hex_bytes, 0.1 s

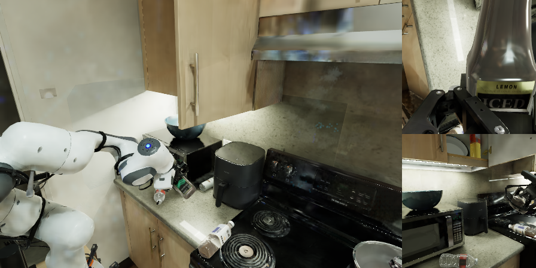R -96 550 868, 20 77 61, 70 -55 46, 64. Camera 852, 0 35 94, 100 0 0

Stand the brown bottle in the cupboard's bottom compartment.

8D585F7C57CF817891B79
